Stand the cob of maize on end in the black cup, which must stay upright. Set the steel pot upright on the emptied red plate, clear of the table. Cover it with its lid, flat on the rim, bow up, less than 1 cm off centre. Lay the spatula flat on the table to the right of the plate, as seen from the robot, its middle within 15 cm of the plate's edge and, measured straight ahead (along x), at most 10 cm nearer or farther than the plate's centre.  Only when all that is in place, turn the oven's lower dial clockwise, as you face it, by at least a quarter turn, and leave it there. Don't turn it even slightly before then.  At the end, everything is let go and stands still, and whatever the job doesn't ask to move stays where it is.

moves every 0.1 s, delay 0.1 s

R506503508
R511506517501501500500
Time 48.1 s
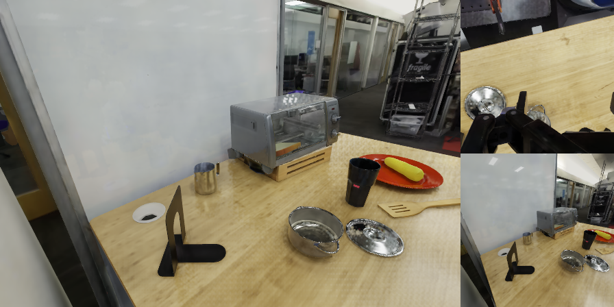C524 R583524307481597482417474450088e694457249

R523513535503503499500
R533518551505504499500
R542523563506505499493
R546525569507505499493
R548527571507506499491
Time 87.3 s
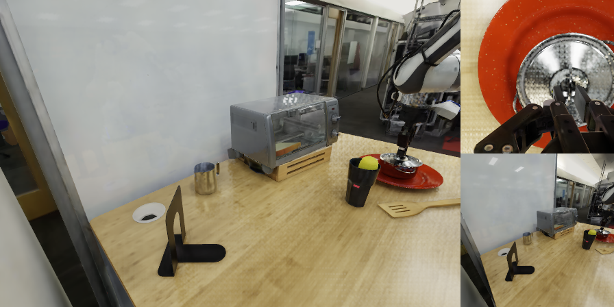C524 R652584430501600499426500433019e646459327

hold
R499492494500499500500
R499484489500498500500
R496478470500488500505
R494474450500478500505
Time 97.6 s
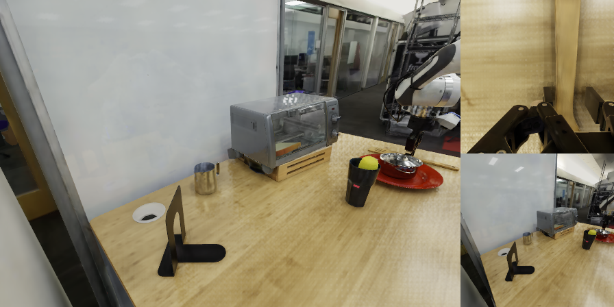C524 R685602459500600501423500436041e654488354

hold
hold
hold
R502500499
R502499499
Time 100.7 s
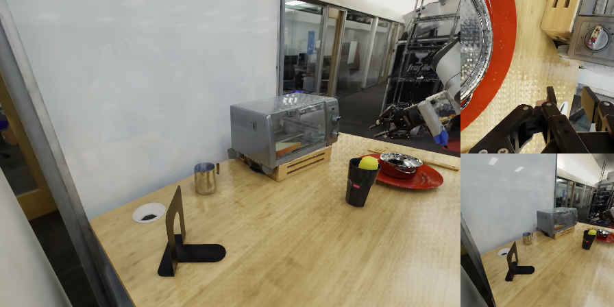C524 R636571455432554549455416530034e657462334

R455493478499530522500
R461497478498525517500
R468500479498522513500
R478502481498517509500
R485502483498513505500
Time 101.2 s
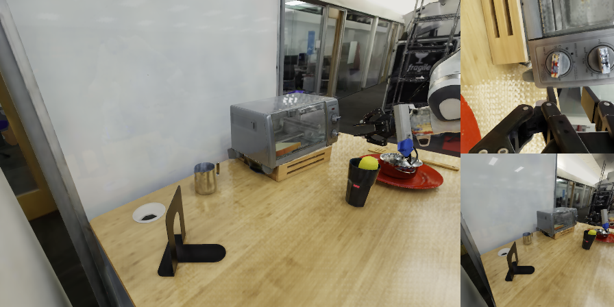C524 R618568453438535570493408539034e653459330

R495503485498508502500
R501502486499506499500
R505502487499504498500
R505502487499503497500
R504502487499503497500
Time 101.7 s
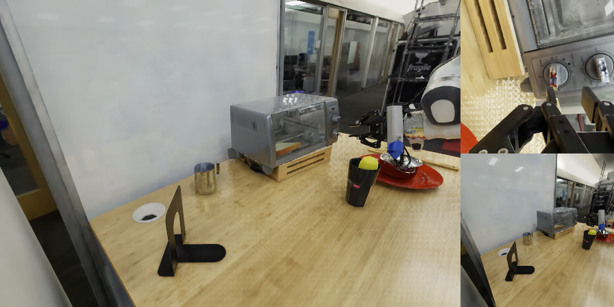C524 R615568452441532574501408540034e652459329

R504502487499503497500
R503502488499502497500
R501501491
R500500495
hold
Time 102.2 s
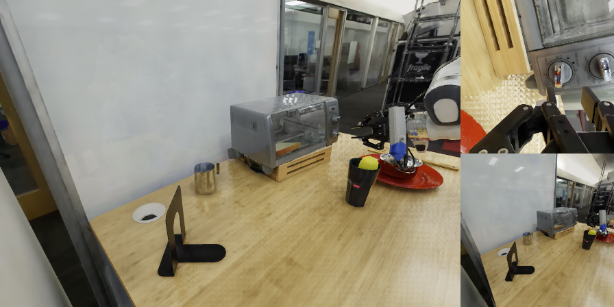C524 R616569449443534575500409541034e652457327

hold
R500501502
R500501502
R500501502
R500501502
R500501502
R500501502
R500501502
R500501502
R500501502
R500501502
R500501502
R500501502
R500502502
R500502502
R500502502
R500502501
hold
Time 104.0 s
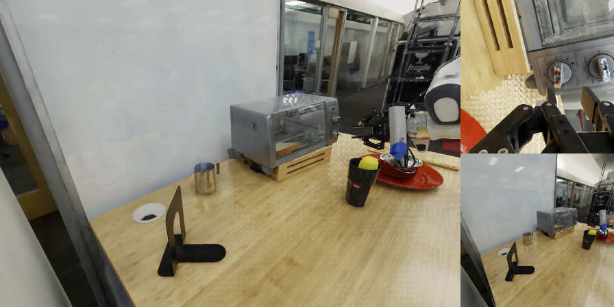C524 R616569449444534575499409541034e652457327

hold
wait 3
R495503506502499498500
R491507512504498495500
R485511519505498492500
R481514525506498491500
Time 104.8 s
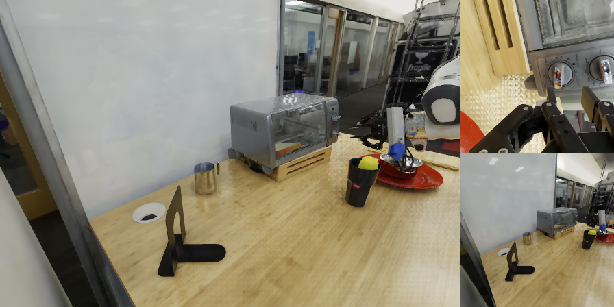C524 R614569450443534575497408539034e651458328

R482515526505499493500
R484514525503500496500
R489512521501500497500
R493509517
R496506513
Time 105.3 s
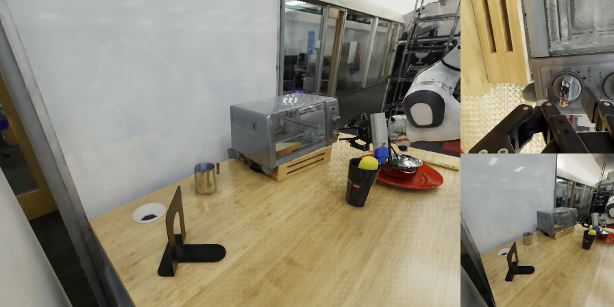C524 R608574458443534575491407535034e648464334

R498504509
R499502506
R500502504
R500501503
R500501502
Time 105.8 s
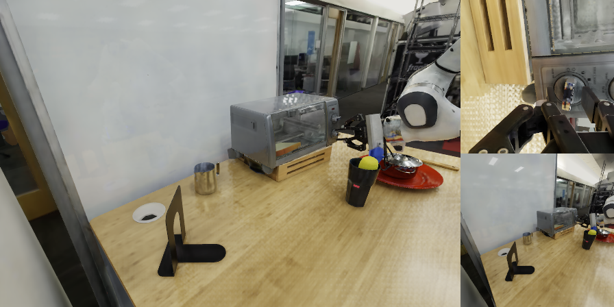C524 R607575460444534575490407535034e647466336

hold
hold
R500500501501501500465
R500500501501501500465
R500500501501501500468
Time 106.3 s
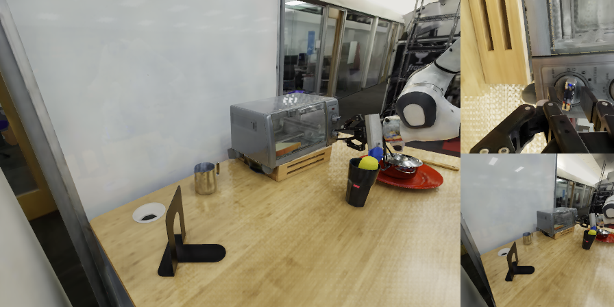C524 R607575460444535575490407535026e647466336

R500500500500500500478
R501502500500500500485
R501502500500500500485
R501502500500500500484
R501502500
R500502500
R501502500
R501502500
hold
R501502500496503506490
R500502500491505512490
R501502500484510522490
R500502500478513530490
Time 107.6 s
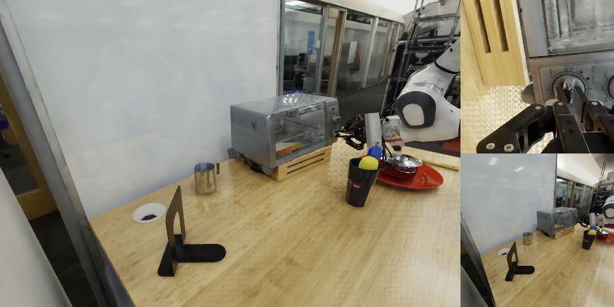C524 R607575461445534576496408538015e647466336

R500502500472517538490
R500502500468519543490
R500502500465521547490
R500501500463522549490
R500501500462522551490
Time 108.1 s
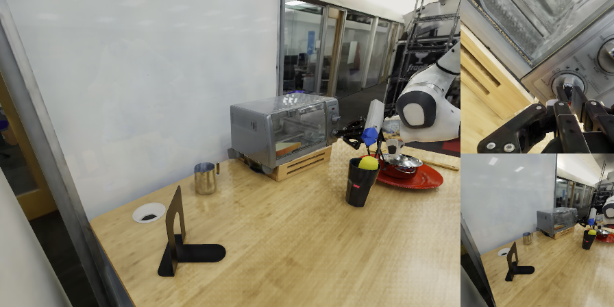C524 R607575461445534576545435561013e649466337

R500501500462522551490
R499501501463521550490
R499501501465521548490
R500500501468518543490
R500500502471516539490
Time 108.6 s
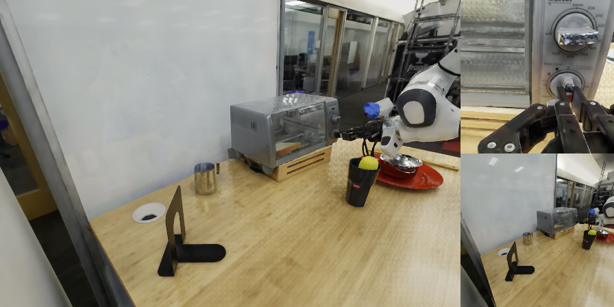C524 R607575460446534577582503557012e653466337

R500500502476514534490
R500500502479512529490
R500500502486508520490
R501501502491504513490
R501501502495502508490
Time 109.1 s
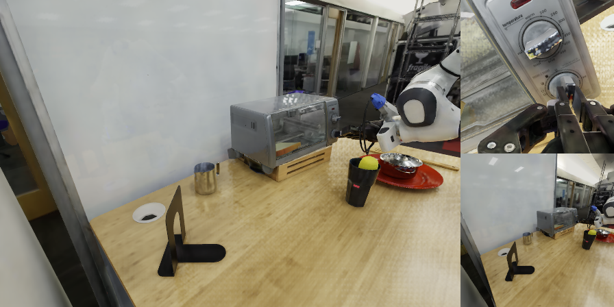C524 R607575460446534577581544538012e656466338

R501501502496501505490
R501501502497501504490
R501501502497500504490
R501501502497500504490
R501501502497500504490
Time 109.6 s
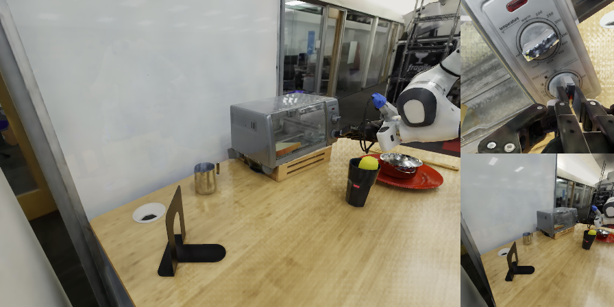C524 R607575460446534577581547536012e656466338

R501501502497500503520
R501500502497500503520
R501500502498500503519
R500499502498500503511
R500498499
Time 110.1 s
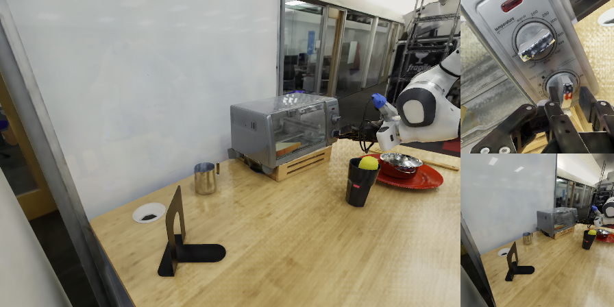C524 R607576460446535577580548535030e656466338

R501497497
R503495493
R505494489
R509490481500499500506
R513486474500499500506
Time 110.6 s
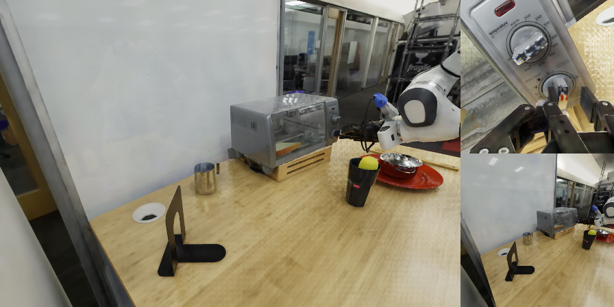C524 R608576461446535577580550534032e658466338

R517477466501499500517
R519469460501498501512
R518462459502498501522
R517459459502498501513
R513462463502498501516
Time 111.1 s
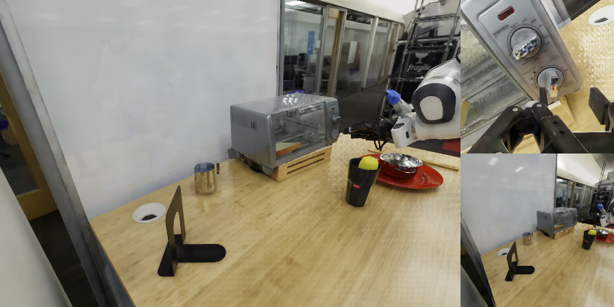C524 R615571454446536576580549533053e659461332

R509466467502498502508
R504475474
R501483480
R499489484
R498492486
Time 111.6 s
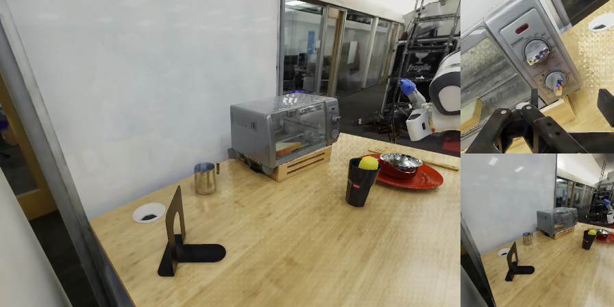C524 R618564448446536576580549533066e659455324

R498492488
R499492488
R500492490
R501493493
R501495496
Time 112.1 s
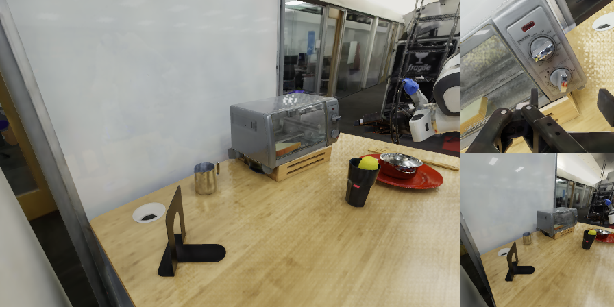C524 R618563446445534576579550535066e659454322

R500497498
hold
R500502502
R500502502
R500502503
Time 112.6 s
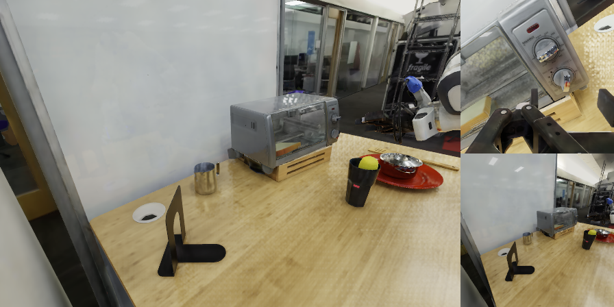C524 R618561444445534576579550535066e659453320

R500502503
R500502503
R500502503
R500502503
R500502503
R499502502
R499502502
R499502502
R499501502
R499501502
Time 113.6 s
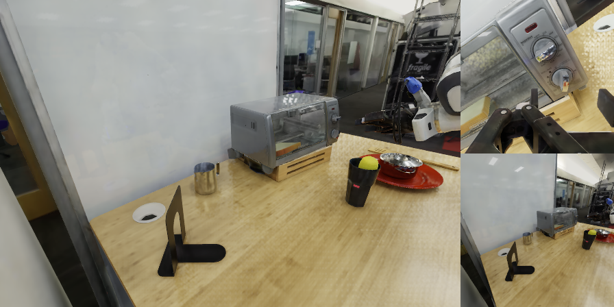C524 R618562445445534576579550535066e659453320

done
